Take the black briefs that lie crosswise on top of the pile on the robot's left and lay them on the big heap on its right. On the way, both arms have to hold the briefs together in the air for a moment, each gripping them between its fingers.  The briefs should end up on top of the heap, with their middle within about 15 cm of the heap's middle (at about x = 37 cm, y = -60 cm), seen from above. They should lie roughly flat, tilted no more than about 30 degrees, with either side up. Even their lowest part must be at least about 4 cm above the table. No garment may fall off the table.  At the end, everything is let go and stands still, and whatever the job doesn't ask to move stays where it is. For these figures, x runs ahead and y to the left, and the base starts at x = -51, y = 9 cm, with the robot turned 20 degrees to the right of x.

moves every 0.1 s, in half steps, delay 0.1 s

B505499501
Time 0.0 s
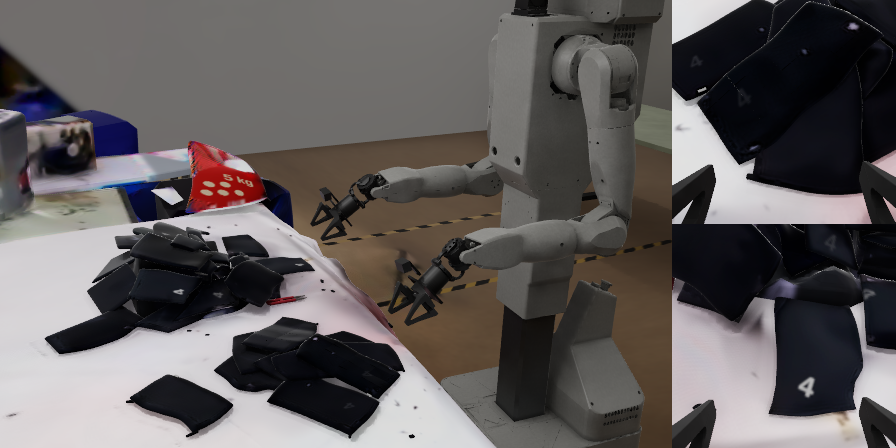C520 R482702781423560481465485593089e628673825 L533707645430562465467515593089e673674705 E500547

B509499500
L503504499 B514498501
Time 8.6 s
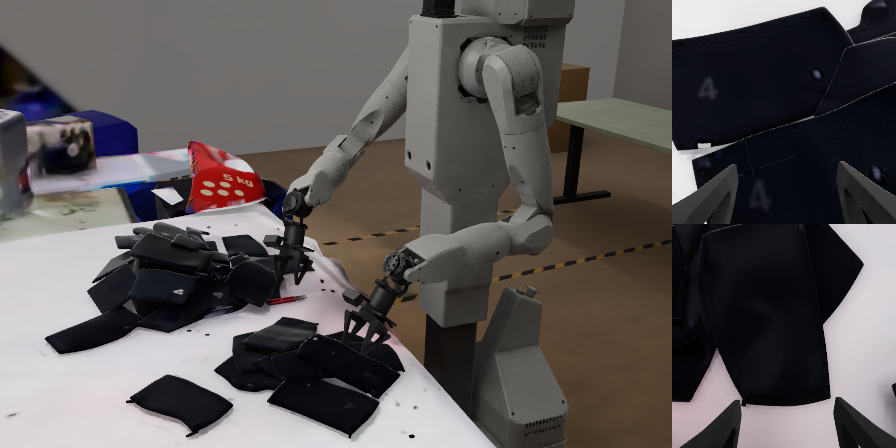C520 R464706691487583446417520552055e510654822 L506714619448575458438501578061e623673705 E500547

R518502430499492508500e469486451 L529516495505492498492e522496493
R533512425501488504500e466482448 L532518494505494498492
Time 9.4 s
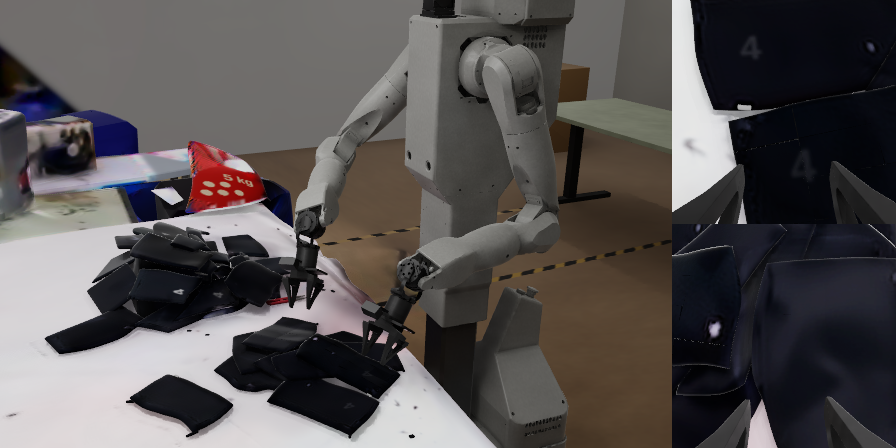C520 R473712667487583445410513542045e502650802 L517719616454579459429496571051e628672705 E500547

R518504432498492506500 L533516484503492497500
R520504456499494502500e487484459 L520512492
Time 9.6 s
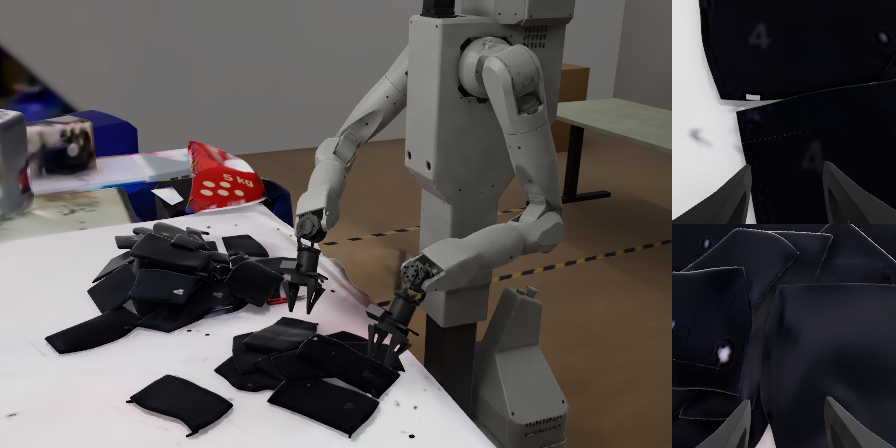C520 R474712661486582444409511540045e502650796 L520721615456580459428496569044e629671704 E500547

R515504463499494502494e484482467 L513510498e519496483
R503502467501496504494 L515510499503496499500e524494481
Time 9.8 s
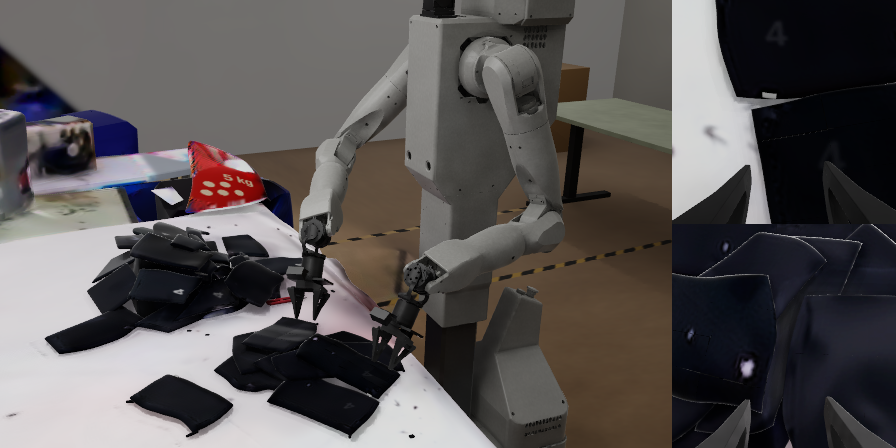C520 R478714656488582444408512537044e502649792 L522721614457580458426496568044e630671704 E500547

R493498466500498506500 L518512496
R508498467 L519508488501496498500
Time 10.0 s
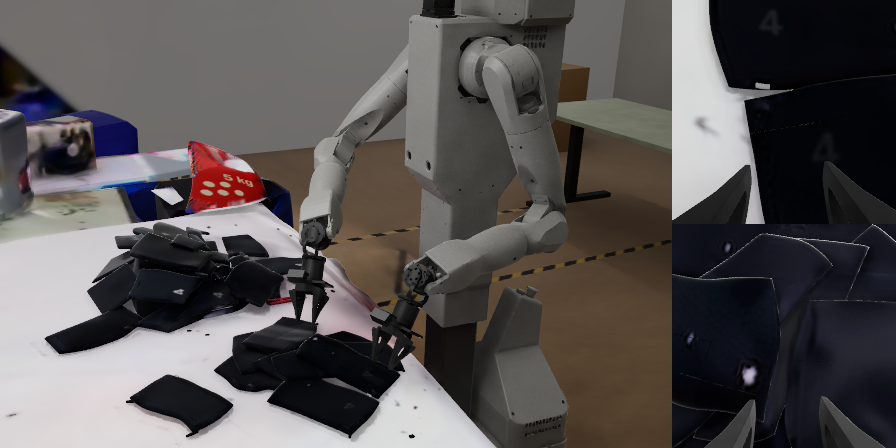C520 R477715654487582444407510536039e501648789 L522722615457581459426495567044e632671703 E500547

R514502473499496502500 L512506496
R512502479e488486481 L509506499e517496483
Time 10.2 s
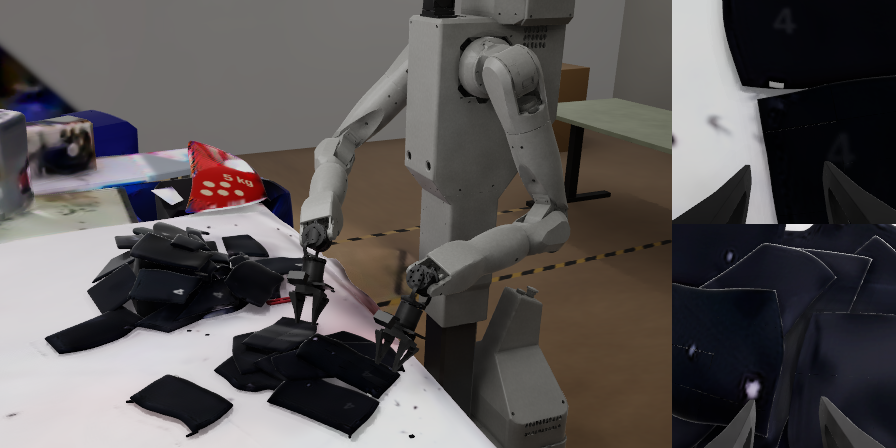C520 R478715651486582444407509536039e501647787 L524723613458581459425495566044e633671702 E500547

R504502482499496502500e483482483 L509506499503498499500e521494476
R497496484 L513506494
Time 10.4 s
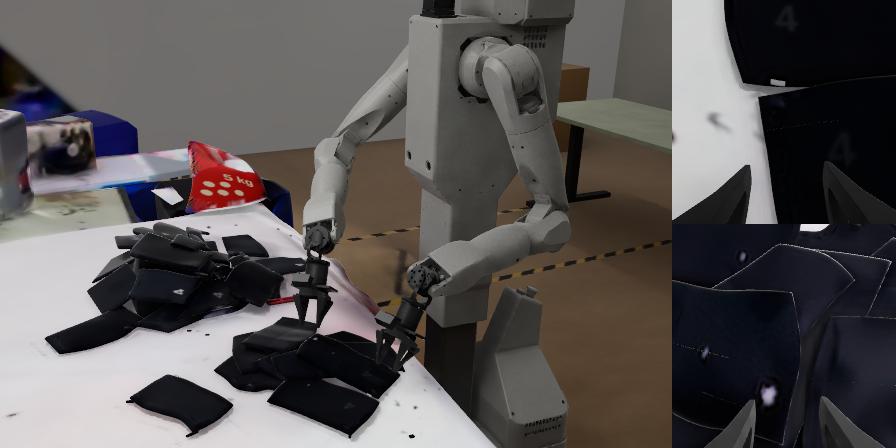C520 R480716650488582444406509534039e500647785 L524723614458581459425494566044e634670701 E500547

R494492481 L512504491
R502498482499498502500 L510504497
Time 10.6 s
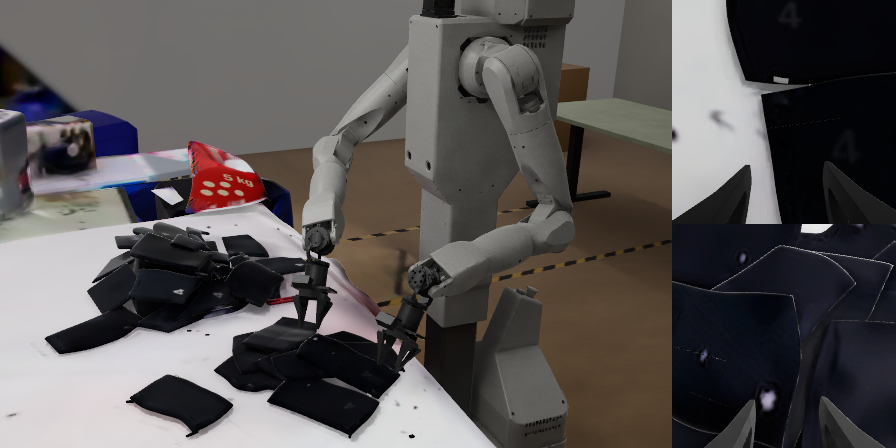C520 R479716649487582444406508533039e499646784 L525723613459581459425495566044e635670699 E500547

R505500487 L506506500e514496486
R503498492 L504504499e511496487
